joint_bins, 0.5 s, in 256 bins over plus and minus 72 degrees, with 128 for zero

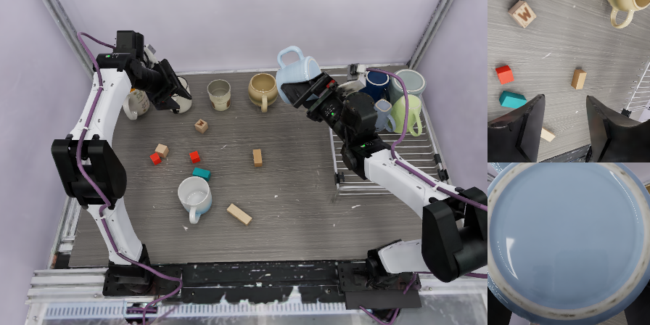R joints 19 77 45 31 -8 52, 394 -107 286, 88 47 -2, 28 -55 -79, 89. L joints -3 111 108 -57 22 -33, 444 199 218, 44 -40 -80, 27 -79 55, 42. Camera -178 0 942, 50 3 -87, -1 -100 -5

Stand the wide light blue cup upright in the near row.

144 142 128 158 142 143 139 129 135 144 109 143 119 121
